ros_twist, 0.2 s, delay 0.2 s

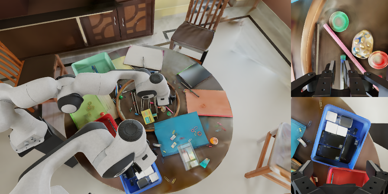R 332 -305 317, 0 0 -100, -100 -2 0, 85. L 757 -126 53, 28 -13 -95, -70 65 -29, 15. Camera 242 -466 1122, 35 38 -86, 74 -67 0

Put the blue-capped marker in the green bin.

right_twist: {linear: {x: 0.000, y: 0.000, z: 0.000}, angular: {x: 0.00, y: 0.00, z: 0.00}}
right_gripper: {position: 0.085}
left_twist: {linear: {x: 0.000, y: 0.001, z: -0.008}, angular: {x: 0.00, y: 0.00, z: 0.00}}
left_gripper: {position: 0.015}
